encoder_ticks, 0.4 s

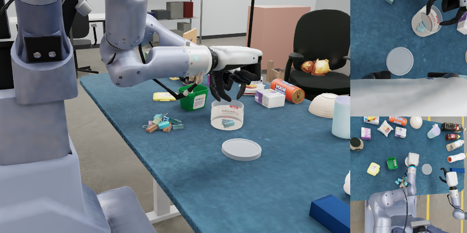R joints 24 -69 9 -116 -68 75 -42, 392 -247 180, 29 44 -85, 88 24 42, 58, tips -22 88 126, -37 137 143, -32 79 89, -45 82 71, -59 81 57. L joints -85 -105 -25 -73 -4 57 47, 481 -61 91, -4 -48 -88, 98 -17 5, 51, tips -3 90 126, 14 133 146, 18 81 91, 33 83 75, 50 82 65. Camera -15 -868 413, 35 86 -38, 93 -38 0
2320,1267,2153,726,1269,2901,1571,58,-22,88,126,-37,137,143,-32,79,89,-45,82,71,-59,81,57,1081,850,1765,1217,2006,2697,2588,51,-3,90,126,14,133,146,18,81,91,33,83,75,50,82,65

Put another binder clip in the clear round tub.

2361,1233,2144,699,1304,2872,1508,57,-22,88,126,-37,137,143,-32,79,89,-45,82,71,-59,81,57,1118,966,1759,1078,1976,2721,2606,57,-3,91,125,14,133,146,18,81,91,33,83,75,50,82,65
